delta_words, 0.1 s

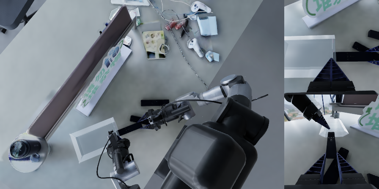R -10 1213 50, -87 36 -34, -37 0 93, 36. L -141 1188 -15, -24 76 60, 93 0 37, 2. Camera 1249, 0 98 19, 100 0 0

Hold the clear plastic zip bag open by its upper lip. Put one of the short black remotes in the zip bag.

R left 55 down 1 near 25 ccw 1 close 11 L right 0 close 2
